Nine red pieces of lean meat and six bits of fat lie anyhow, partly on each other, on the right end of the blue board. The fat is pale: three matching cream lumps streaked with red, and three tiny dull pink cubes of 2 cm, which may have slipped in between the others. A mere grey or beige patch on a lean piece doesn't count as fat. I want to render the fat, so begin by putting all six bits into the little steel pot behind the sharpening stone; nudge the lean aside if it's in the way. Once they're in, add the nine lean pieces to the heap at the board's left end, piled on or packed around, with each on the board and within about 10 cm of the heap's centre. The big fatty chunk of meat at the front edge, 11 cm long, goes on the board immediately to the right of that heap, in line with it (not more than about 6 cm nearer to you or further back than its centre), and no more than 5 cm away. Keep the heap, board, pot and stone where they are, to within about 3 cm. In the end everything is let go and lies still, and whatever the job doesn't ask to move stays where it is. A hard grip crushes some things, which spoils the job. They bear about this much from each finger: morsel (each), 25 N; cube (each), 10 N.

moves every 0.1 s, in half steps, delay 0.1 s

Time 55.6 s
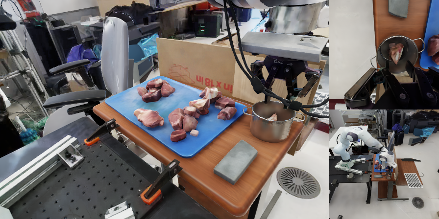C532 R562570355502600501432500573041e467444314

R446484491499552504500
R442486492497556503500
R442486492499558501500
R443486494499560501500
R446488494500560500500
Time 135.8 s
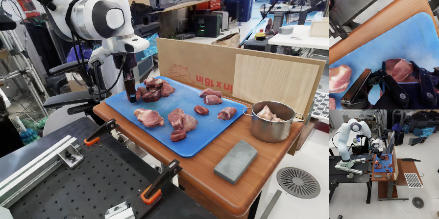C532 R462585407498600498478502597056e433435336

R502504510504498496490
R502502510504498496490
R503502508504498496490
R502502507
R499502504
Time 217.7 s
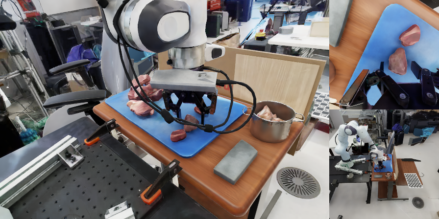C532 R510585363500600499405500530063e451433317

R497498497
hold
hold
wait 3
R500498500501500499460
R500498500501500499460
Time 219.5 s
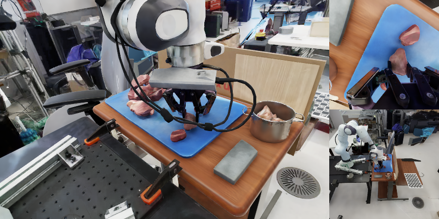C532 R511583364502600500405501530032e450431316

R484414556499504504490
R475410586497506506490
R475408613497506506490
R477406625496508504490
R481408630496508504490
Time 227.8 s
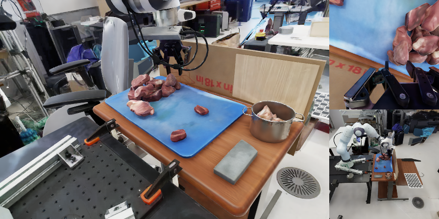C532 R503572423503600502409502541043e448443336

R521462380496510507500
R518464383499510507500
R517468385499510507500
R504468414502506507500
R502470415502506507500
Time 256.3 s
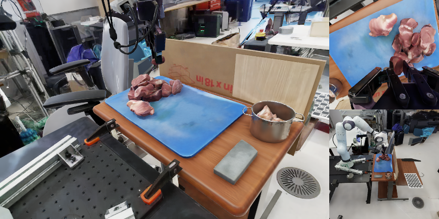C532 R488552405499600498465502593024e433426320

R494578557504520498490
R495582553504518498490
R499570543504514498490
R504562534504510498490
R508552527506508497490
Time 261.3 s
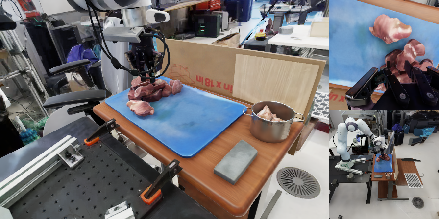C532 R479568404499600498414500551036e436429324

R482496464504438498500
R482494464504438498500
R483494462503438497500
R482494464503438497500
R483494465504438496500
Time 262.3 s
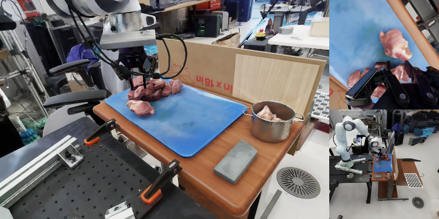C532 R472569394499600498401498488036e434425318

R493494478504460496500
R492494479506460497500
R494492480506466497500
R497492486504476496500
R501490490504486496500
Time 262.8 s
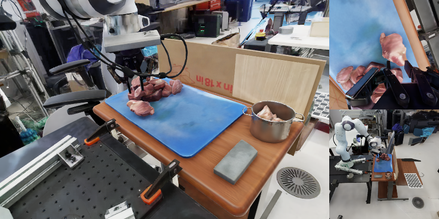C532 R470570392499600498404498471036e434424316

R503490494504490496500
R504492496503492497500
R504492496503492497500
R504492496503494497500
R504492496503496497500
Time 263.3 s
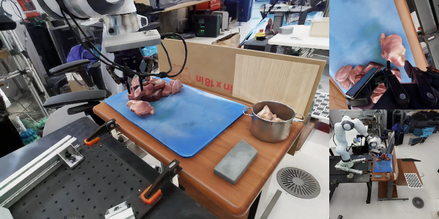C532 R470569391499600499405499468036e433423316

R503494497
hold
hold
hold
hold
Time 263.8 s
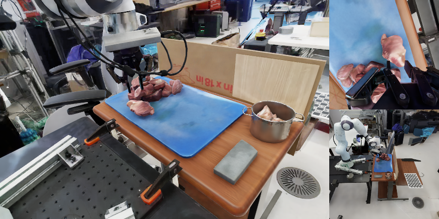C532 R470568390501600500406500466036e432423314

hold
R503510494500500500540
R505518488500500500540
R506526484500498500540
R508534486500498500539
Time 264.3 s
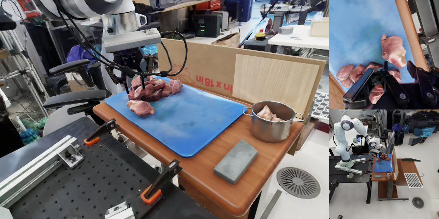C532 R470569389501600500406501466056e433423314

R507548490500498500530
R506562497500500503521
R504556501500500503513
R503558506
R505554507
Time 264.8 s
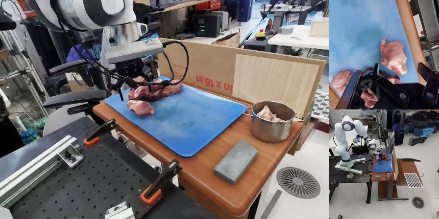C532 R470575387501600500407501464086e436424316

R505550510
R505546510
R505542513
R503538514
R505538515
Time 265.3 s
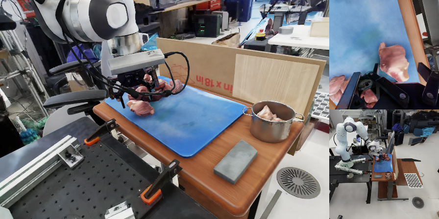C532 R470581386501600501407501463086e439427319

R505536515
R506536514
R506530514
R506524514
R506520514
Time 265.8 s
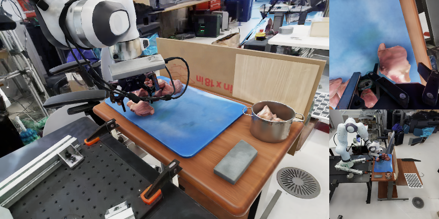C532 R470584386500600501407501463086e441429322

R506518514
R505516513
R503512508
R502508504
hold
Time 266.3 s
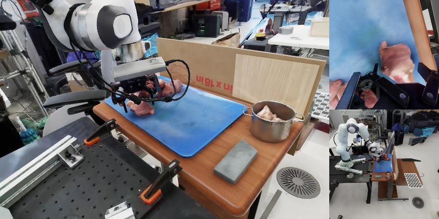C532 R471586388500600500406500465086e442431324

hold
R500496497
R500494497
R500494497
R500494497
R500494497
R500494497
R500494497
R500494497
R500496497500500500460
R498498496500500500460
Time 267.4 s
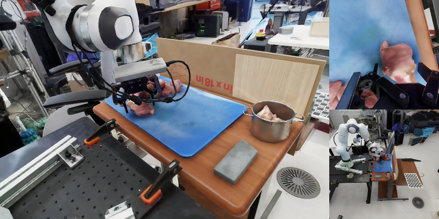C532 R471587388500600500406500465085e442431324

R498500496500500500460
R497500494500500500460
R497500494500500500460
R497502494499500501460
R497502494499500501460
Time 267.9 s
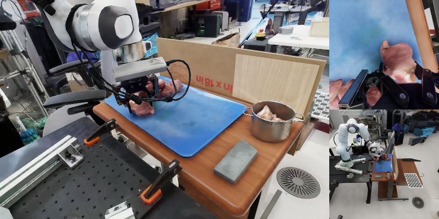C532 R471586389501600500406501465066e442431324

R497502494
R497502494
R497502494
R497502494
R497502494
R497502494
R498502496
R497502497
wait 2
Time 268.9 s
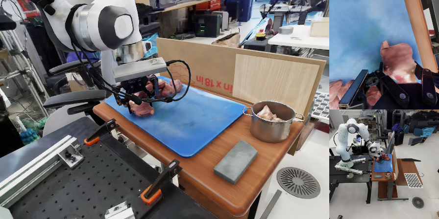C532 R471586388500600500406500465066e442431324

R499488499500512500490
R499476499500524500490
R499470499500538500490
R501464501499550499490
R506460508500556497490
R508458512500558497490
R509460514500558497490
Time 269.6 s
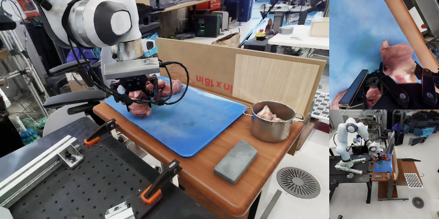C532 R471584387499600499401499489066e440429322

R509462514500560497490
R512464514500560497490
R513464515501560499490
R516466518501560499490
R519468518501560499490
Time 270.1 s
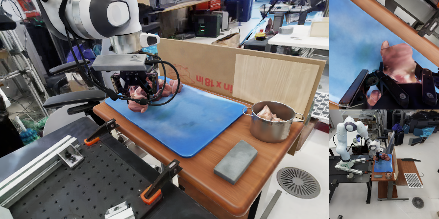C532 R472580387499600499403499524066e437427321

R522468520500560497490
R522470523500560497490
R525472526500560497490
R525474526501560499490
R527476527501560499490
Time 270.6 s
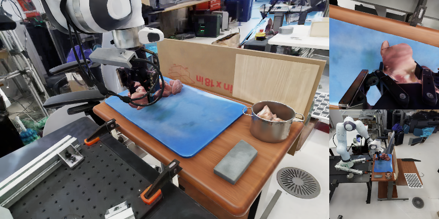C532 R475577387499600499418500557066e435426320

R528476526501560499490
R528478526501560499490
R527480527501560499490
R527482527501560499490
R527484527501560499490
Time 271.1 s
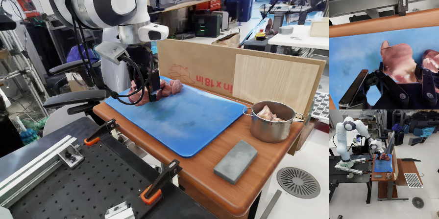C532 R479575388499600499446500584066e435426320

R528486529500560500490
R528488529500560500490
R529490530500560500490
R532494530499560499490
R547498535499558499490
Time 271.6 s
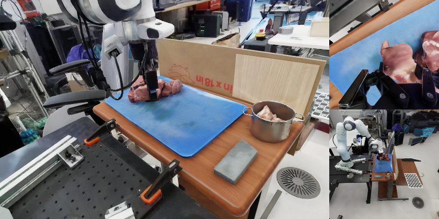C532 R482573388499600500476500597066e434426321

R562502539499558499490
R581514545500552500490
R590524548500544500490
R574524544499530499490
R564536540499526499490
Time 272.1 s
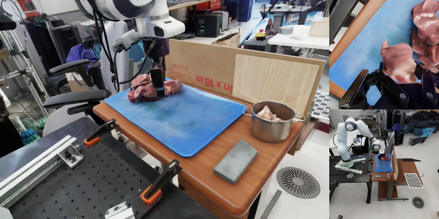C532 R492573391499600500507500600066e437429324

R552542538499524499490
R542536534500520500490
R535536533500516500490
R529534530501512499490
R525532529501510499490
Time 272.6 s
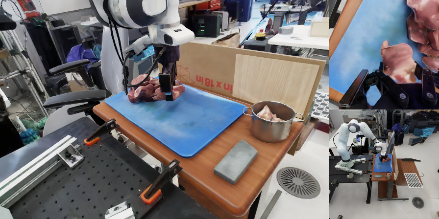C532 R497579393499600499517501598066e441434330

R524530527503510497490
R522528529503510497490
R524526530504508496490
R524526530504508496490
R525526529504508496490
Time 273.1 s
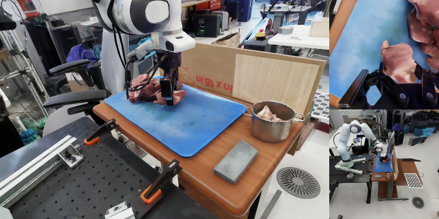C532 R498583392497600498520503598066e442436332

R524522530504508496490
R524516530504506496490
R524510530505506494490
R522508529505504494490
R522506529505504494490
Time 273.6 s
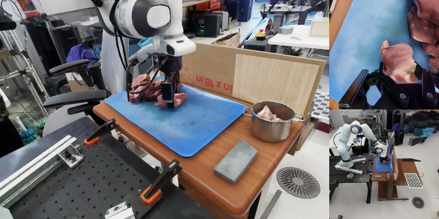C532 R498585393497600498522503598066e443438334

R521506528504504496490
R516506523504504496490
R512506517
R506506511
R502502504
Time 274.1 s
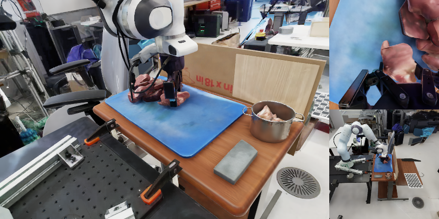C532 R501586396499600500524500597066e444439335

hold
hold
hold
hold
hold
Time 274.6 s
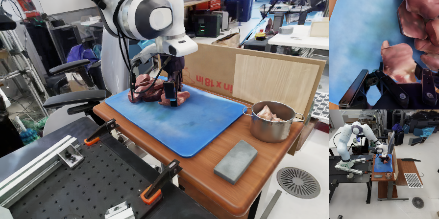C532 R501586396500600500524500597065e444440335

hold
hold
R499498499499500501514
R499498499499500501512
R499466499499500501512
R499434499499500501507
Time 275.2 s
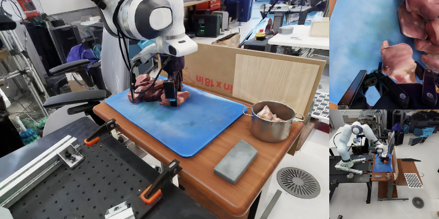C532 R501586397500600500524500597074e444439335

R497418497499486501500
R491410495497470503500
R488416492496456502500
R487426491496446502500
R484438494494442503500
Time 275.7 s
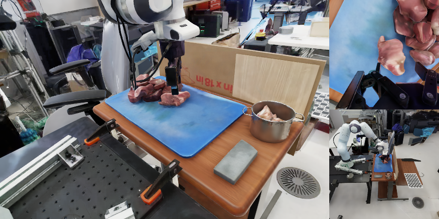C532 R502576399501600502513498599078e441435332

R484444496494438503500
R486446501494438503500
R490446502494438503500
R492446506496438502500
R493446510494438500500
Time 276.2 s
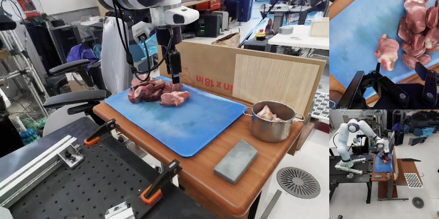C532 R500568403500600502478498597078e440432328

R489424536494438500500
R484404561493438502500
R481386586494438500500
R483378598494440500500
R491410565494456500500
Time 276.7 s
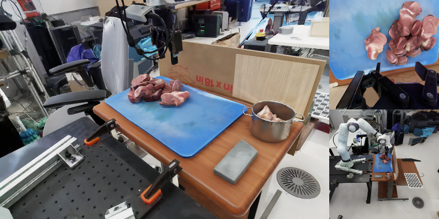C532 R497555415500600502445498583078e438431328

R501446528493472499500
R508480500493484499500
R511498485493490499500
R511500483493492499500
R511500485493494499500
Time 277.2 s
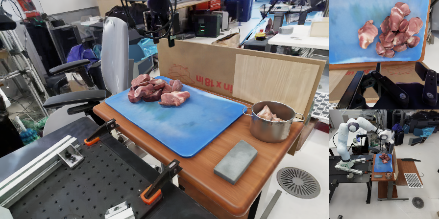C532 R495546423500600502435498576078e438431328

R509498487493494499500
R505496494
R503496500
hold
hold
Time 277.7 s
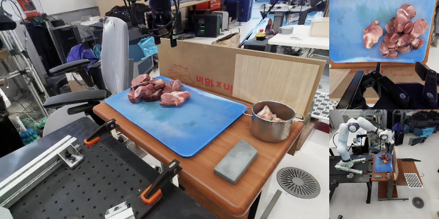C532 R496546421500600499432501574078e438432328

hold
hold
hold
hold
hold
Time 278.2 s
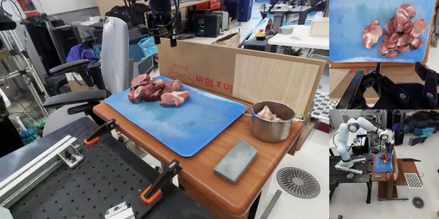C532 R496546421500600499432501573077e438432328

hold
hold
hold
hold
hold
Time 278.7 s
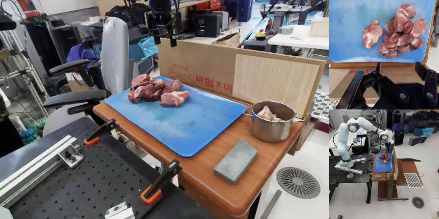C532 R496546421500600499432501573077e438432328

hold
hold
hold
hold
hold
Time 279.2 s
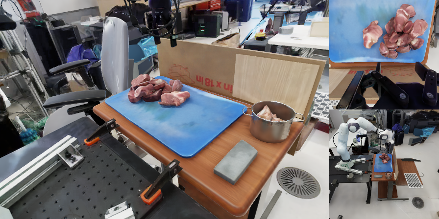C532 R496546421500600499432501573077e438432328

done
